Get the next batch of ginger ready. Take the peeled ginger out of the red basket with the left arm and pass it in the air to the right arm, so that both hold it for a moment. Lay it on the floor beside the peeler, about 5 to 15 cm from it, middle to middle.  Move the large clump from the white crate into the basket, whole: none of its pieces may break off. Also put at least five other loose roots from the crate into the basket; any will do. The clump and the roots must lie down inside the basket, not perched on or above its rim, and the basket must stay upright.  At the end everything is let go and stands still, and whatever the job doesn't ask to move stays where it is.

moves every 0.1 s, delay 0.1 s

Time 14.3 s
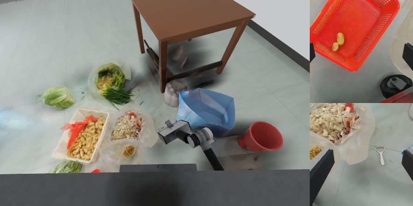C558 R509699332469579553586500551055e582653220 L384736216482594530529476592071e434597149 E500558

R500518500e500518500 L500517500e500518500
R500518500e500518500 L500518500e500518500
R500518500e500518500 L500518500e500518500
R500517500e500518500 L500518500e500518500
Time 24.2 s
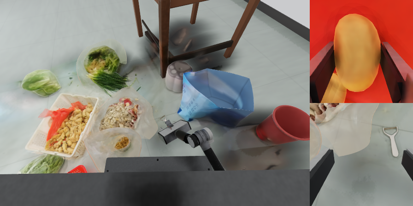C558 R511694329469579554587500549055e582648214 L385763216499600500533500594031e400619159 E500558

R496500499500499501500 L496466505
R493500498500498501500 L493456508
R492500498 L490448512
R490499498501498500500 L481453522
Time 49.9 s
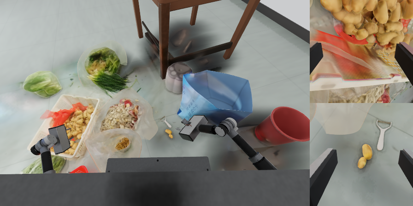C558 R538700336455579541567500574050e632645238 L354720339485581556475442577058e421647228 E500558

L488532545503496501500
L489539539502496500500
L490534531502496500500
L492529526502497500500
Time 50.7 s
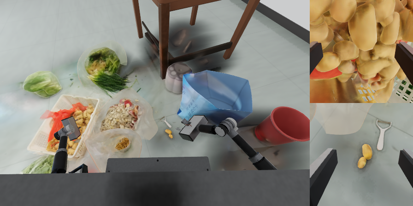C558 R538700336454579541567500574050e632645238 L348742360480579558470438573058e411647249 E500558

Le496501496
hold
hold
hold
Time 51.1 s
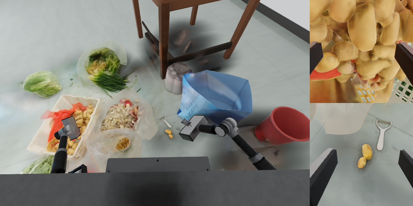C558 R538700336454579541567500574050e632645238 L348742360480579558470438573058e410647250 E500558

L499503502
L498505505
L496508508
L495510510
L496511510500501500500
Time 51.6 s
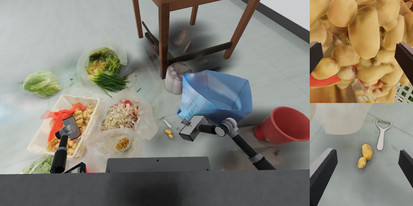C558 R538700336454579541567500574050e632645238 L346746362479579558470438573058e407646253 E500558

L497511510
L496510509
L497509508
L497507507
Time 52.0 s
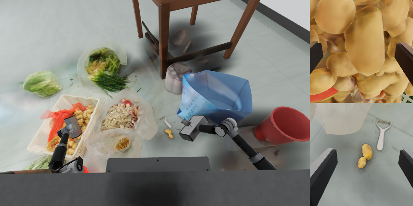C558 R538700336454579541567500574050e632645238 L345750365480579558471438573058e403645258 E500558

L498506506
L499503504500500500492
L500500501500500500492
L500499500500500500483
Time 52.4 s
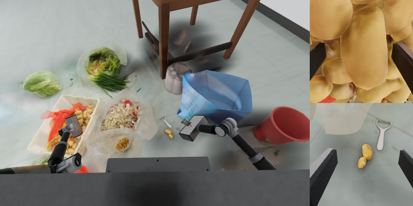C558 R538700336454579541567500574050e632645238 L344753368480579558470438573051e401644261 E500558

L500500500500500500483
L500500500500500500483
L500499500500500500483
L500500500500500500483
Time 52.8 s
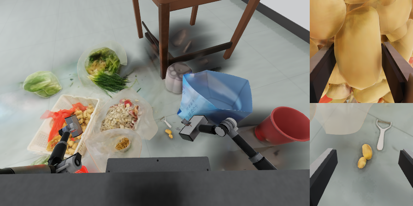C558 R538700336454579541567500574050e632645238 L344752368480578559470438573033e401644261 E500558

L500500500500500500492
L500499500500500500492
L500495499500500500492
L501491498
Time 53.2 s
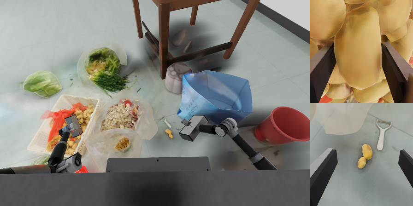C558 R538701336454579541567500574050e632645238 L344752368480579558470438573033e401644260 E500558

L502486497
L502482496
L502477495
L503474495
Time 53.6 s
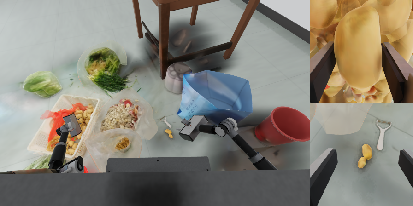C558 R538701336454579541567500574050e632645238 L345745367480579558470439573033e405645257 E500558

L503471495
L503471494
L502477496
L502486497e501502489
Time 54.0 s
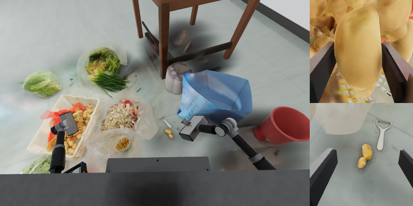C558 R538701336454579541567500574050e632645238 L346733365480579559470438573033e410647251 E500558

L501494498e497501492
hold
hold
hold
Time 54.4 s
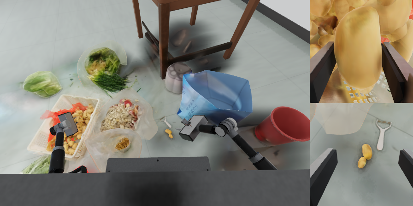C558 R538701336454579541567500574050e632645238 L347732363480579558470439573033e410647248 E500558

hold
L500493501
L500488500
L500475500
L500463500500499499490
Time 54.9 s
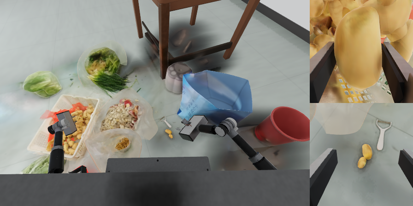C558 R538701336454579541567500574050e632645238 L346726363480579558470439573033e411647247 E500558

L503457488
L507456475500498499490e509502471
L511470457499495497490e514502461
L516490440497493495490
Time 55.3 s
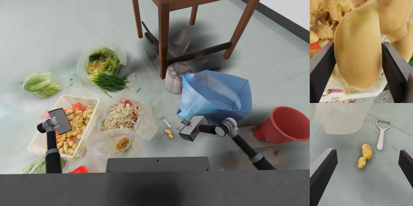C558 R538701336454579541567500574050e632645238 L349708354480579558466439572033e417647237 E500558

L517496436497492495490
L519502433497493495490e519493445
L519502432497494495490e512490438
L518503432496495496490
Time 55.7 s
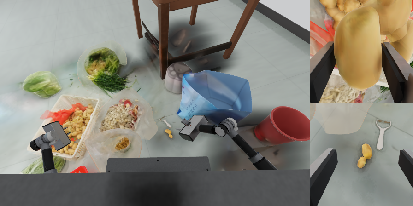C558 R538701336454579541567500574050e632645238 L357709325481584551454446571033e427644217 E500558

L519504431497493495490
L518505431497492494490e515477444
L518509431497493495490e510471442
L518513433497496496490
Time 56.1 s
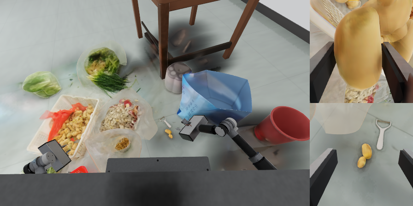C558 R538701336455579541567500574050e632644238 L365710298481587546442452566033e435635195 E500558

L519517433497495495490
L517519433496494496490
L516524436496494496490e499468456
L516527440497494495490e495471461
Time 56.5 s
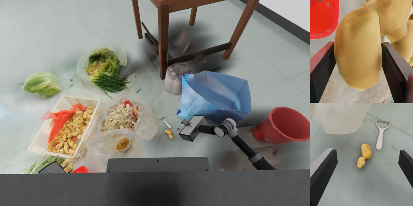C558 R535703333454579541566499575050e629645235 L370721267483589542434458562033e438625174 E500558

L512534455497496496490
L509541470498498498490
L504545486e478506496
L501548494499499499490e471513501
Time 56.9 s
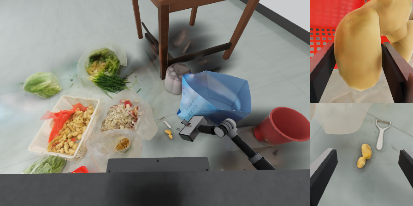C558 R535703332454579541566499575050e629645235 L374735253485591539429462560033e436620166 E500558

L501540499
L501532499
L500523500
L500516501e486506502
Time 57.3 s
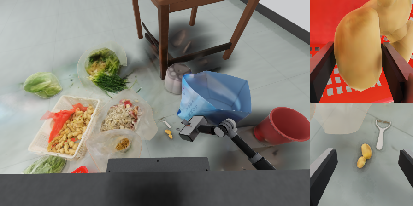C558 R535703332454579541566499575050e629645235 L375752252486591538429464560033e428625168 E500558

L500514499e485504500
L500513500
L500511500
L500510500
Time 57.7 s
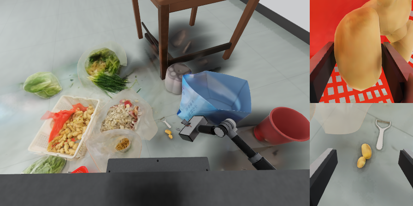C558 R535703332454579541566499575050e629645235 L375758251486591538429464560033e423627170 E500558

L500505500500499500514
L500501500500499500514e494500498
L499500500500500500505e492499497
hold
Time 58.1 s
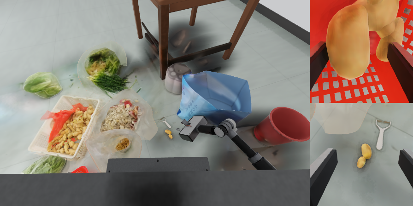C558 R535703332454579541566499575050e629645235 L374759253485591539428463559046e422628171 E500558

hold
hold
hold
hold
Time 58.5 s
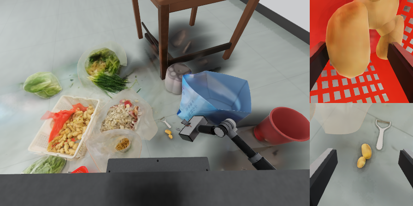C558 R535703332454579541566499575050e629645235 L374759253485591539428463559046e422628170 E500558

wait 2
L501494498
L502489496
L503479491
L504469488
L503457490499505502500e495474470
